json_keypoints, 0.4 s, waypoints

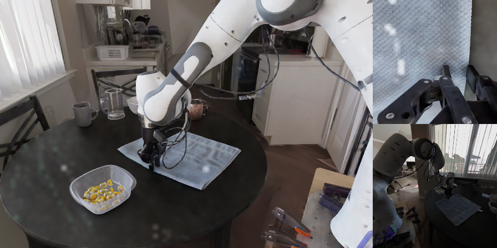R 640 36 16, -2 1 -100, 4 100 1, 28. Camera 133 583 514, 51 -76 -41, -83 -56 0
{"arm": {"points": [641.9, 35.5, 136.3, 638.5, 12.3, 16.2, 640.6, 60.5, 16.5]}}

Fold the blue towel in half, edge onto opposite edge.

{"arm": {"points": [639.1, 40.7, 127.5, 638.5, 30.2, 7.5, 639.3, 50.2, 7.4]}}
